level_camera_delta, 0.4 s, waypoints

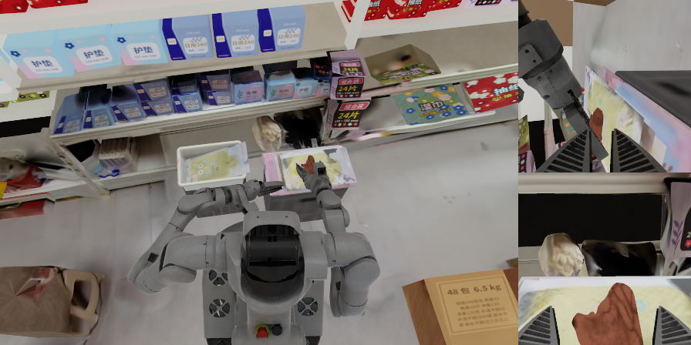R 239 1260 709, -11 54 84, 99 0 13, 98. L 101 1216 580, 87 34 36, -32 94 -12, 20. Camera 1818, 1 88 47, 100 -1 0

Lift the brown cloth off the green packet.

R499506513501500500460 L510528496505500487501
